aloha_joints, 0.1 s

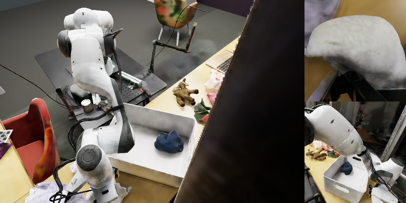R joints -21 66 -7 -61 7 127 -61, 693 -322 31, 0 0 -100, -54 84 0, 62. Camera 964 -311 827, -53 41 -74, 61 79 0
[-0.364, 1.150, -0.114, -1.070, 0.123, 2.218, -1.058, 0.71]

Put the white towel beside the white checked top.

[-0.364, 1.138, -0.115, -1.082, 0.122, 2.219, -1.058, 1.00]
